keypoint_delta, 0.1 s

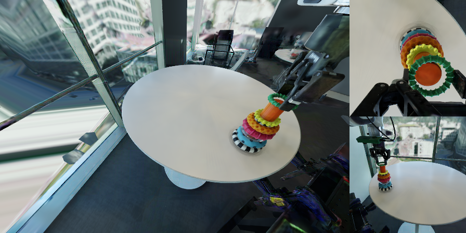R 284 174 227, 0 100 -1, -47 -1 -88, 63. Camera 378, 1 72 69, 100 -1 0

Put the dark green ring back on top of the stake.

R501500501483499467521500536
